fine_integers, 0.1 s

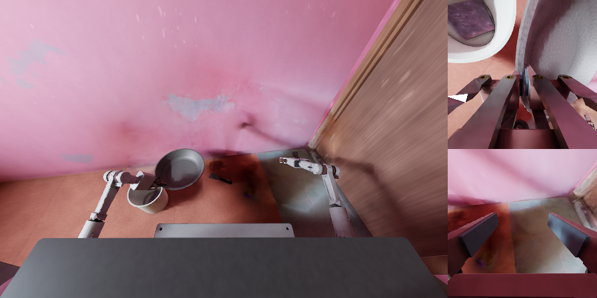R 691 -401 296, 70 1 -71, 1 -100 -1, 78. L 527 357 266, 34 -31 -89, 71 -54 46, 3. Base. Camera 113 -2 1085, 64 0 -77, 0 -100 -1
69115,-40106,29637,-28987,-67,-11916,7803,52748,35677,26624,24169,11762,2348,261,0,0,0

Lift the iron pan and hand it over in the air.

69110,-40121,29637,-28976,-59,-11913,7803,51521,27739,26976,25152,8955,1817,0,-15,3,-1
